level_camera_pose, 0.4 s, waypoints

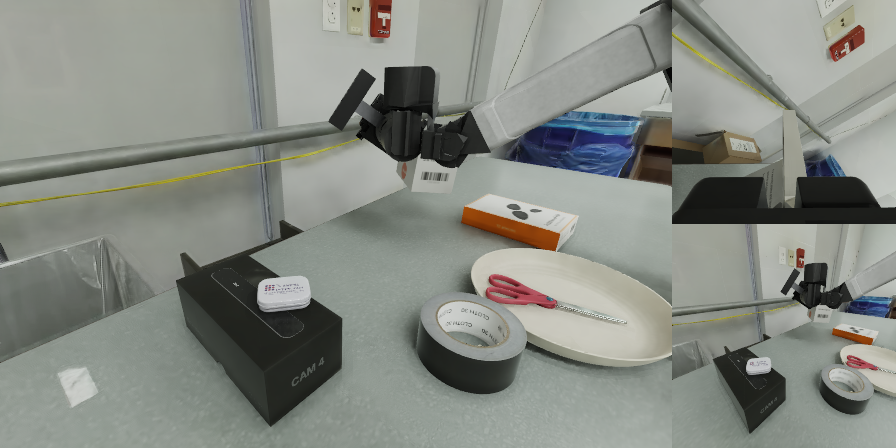R 130 111 649, 0 1 100, 56 -83 1, 0. Camera 317, 0 42 91, 100 0 0
R533528412500501600556417501000

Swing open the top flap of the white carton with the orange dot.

R533539412525504597549413490000
